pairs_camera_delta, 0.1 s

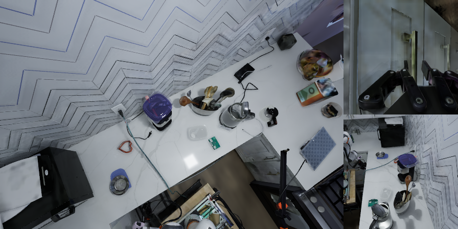R -185 693 1334, 0 -53 85, 34 80 50, 32. Camera 1348, 0 -30 -95

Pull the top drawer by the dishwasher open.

position x=+1 y=-7 z=+15 rotation rx=-1.0 ry=+0.3 rz=+0.4 grip=+1
